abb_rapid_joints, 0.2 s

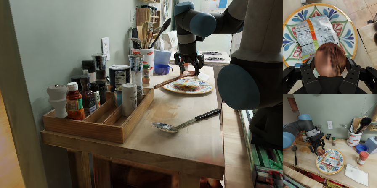R joints -225 -92 136 -145 -107 56, 336 -246 104, -7 -33 -94, -97 22 0, 62. Camera 128 645 311, 44 -84 -34, -89 -46 0
MoveAbsJ [-224.9,-92.1,135.8,-144.8,-106.8,56.4], vmax, fine, tool0;
g_MoveTo 62.4;

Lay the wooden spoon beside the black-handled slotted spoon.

MoveAbsJ [-224.1,-97.6,141.6,-144.8,-107.0,57.6], vmax, fine, tool0;
g_MoveTo 22.2;
